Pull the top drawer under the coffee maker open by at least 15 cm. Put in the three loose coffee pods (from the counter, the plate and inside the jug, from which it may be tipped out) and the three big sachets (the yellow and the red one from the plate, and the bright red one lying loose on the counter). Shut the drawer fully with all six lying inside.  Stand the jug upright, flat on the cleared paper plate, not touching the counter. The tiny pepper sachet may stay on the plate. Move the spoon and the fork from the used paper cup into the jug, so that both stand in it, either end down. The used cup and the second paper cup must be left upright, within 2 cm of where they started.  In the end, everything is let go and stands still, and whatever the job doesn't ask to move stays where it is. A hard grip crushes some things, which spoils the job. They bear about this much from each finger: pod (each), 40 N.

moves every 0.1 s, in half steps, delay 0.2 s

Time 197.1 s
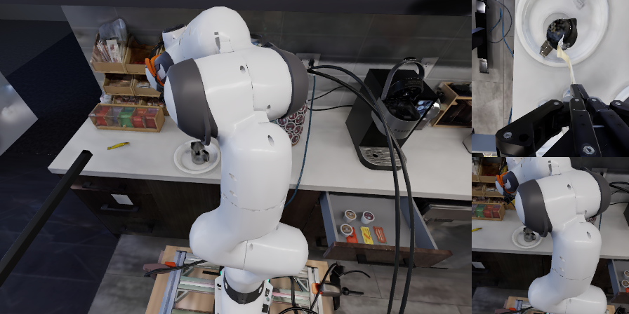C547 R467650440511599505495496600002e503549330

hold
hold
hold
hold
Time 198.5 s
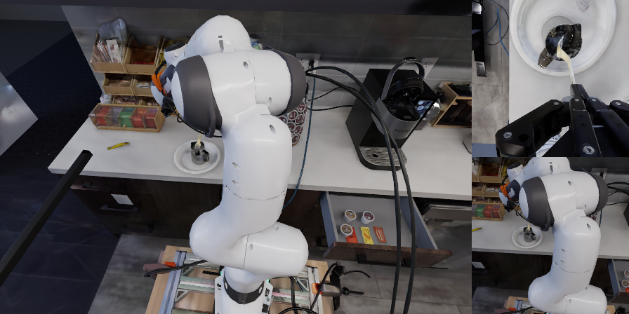C547 R465663440512599505496495600002e504552336

R502546500
R504536499
R504532499
R504528501
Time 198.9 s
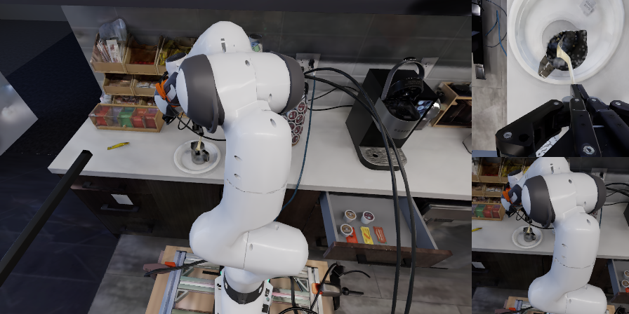C547 R464672440511599505496495600002e505554340

R504524501
R504524499
R504518499
R502518500
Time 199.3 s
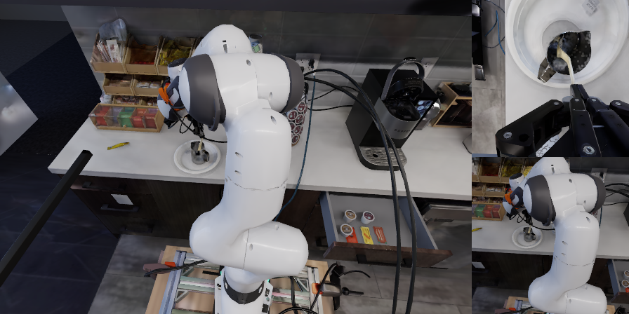C547 R465676440511599505496495600002e505555342

R500518500
R500520500
R500516498
R500510498
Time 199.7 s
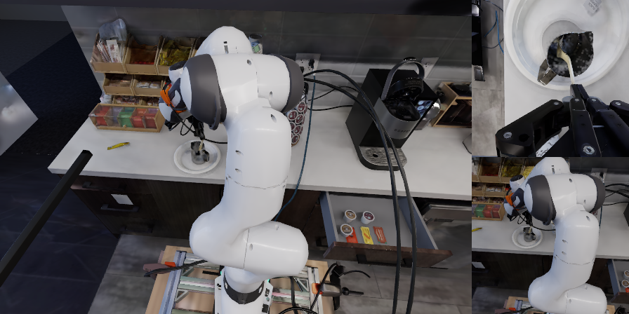C547 R465679440511599505496495600002e506556344

R502504500
hold
R502502500500500498530
R502502500500500498530
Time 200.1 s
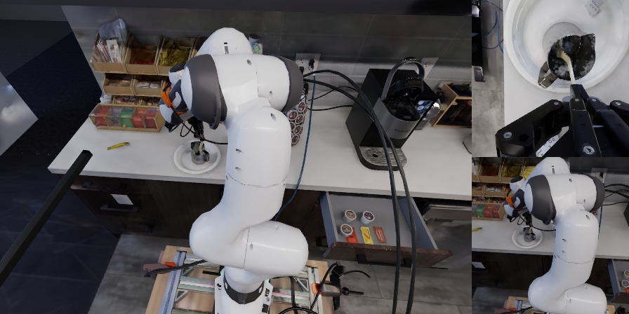C547 R464680440511599505496496600002e506556345

R502500500500500498527
R500498500500500498518
R500498500500500500510
hold
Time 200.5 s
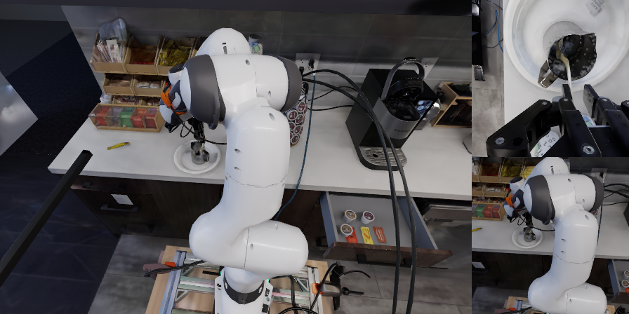C547 R465681440512599505496496600026e505556345

R502496501
R500496502
R500496502
R500496500
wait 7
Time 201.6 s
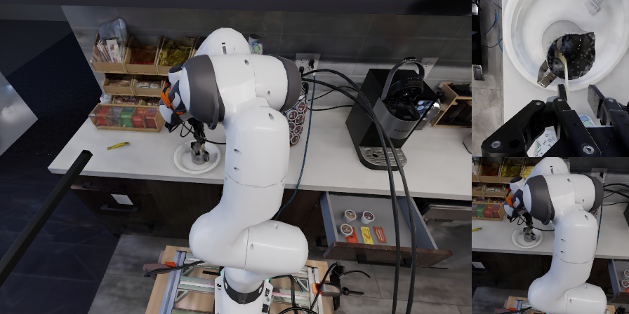C547 R465681440512599505496495600031e505556344

R501474498
R502448500
R519432501498488500500
R537426501496476499500
R554444501494460500500
R564466501492452500500
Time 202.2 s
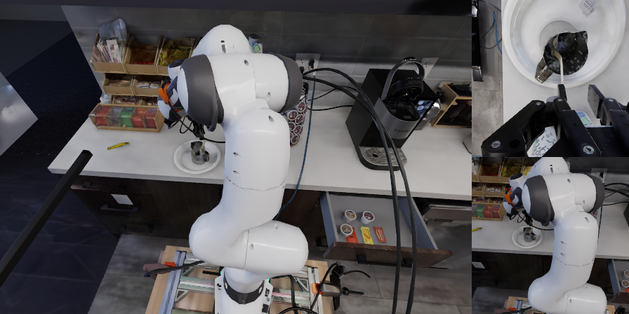C547 R465675441511599506495494600031e505555342

R567486498490446502507
R568498493488444503507
R568502493488442503507
R569502495491440504500
